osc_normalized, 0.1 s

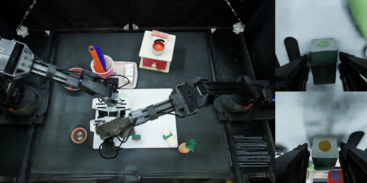R -84 75 24, 39 -3 -92, 3 100 -2, 53. L -56 75 24, 0 0 -100, -1 -100 0, 53. Camera -309 -28 843, 40 -1 -91, -2 -100 0

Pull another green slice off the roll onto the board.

[0.001, 0.002, 0.002, 0.000, 0.000, 0.000, -0.77, 0.000, 0.000, 0.000, 0.000, 0.000, 0.000, -0.80]
